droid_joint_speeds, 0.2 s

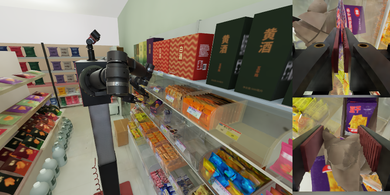R joints -7 114 25 -45 22 63 68, 446 284 237, 63 39 -67, 53 -85 0, 46. L joints 69 84 -5 -114 45 120 -13, 355 251 202, 88 12 -45, -45 -6 -89, 4. Camera -44 -915 700, 35 87 -34, 93 -38 0

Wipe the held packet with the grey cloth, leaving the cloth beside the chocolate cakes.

[-0.01, -0.01, -0.01, -0.02, 0.00, 0.02, 0.01, 0.51, 0.00, 0.00, 0.00, 0.00, 0.00, 0.00, 0.00, 1.00]
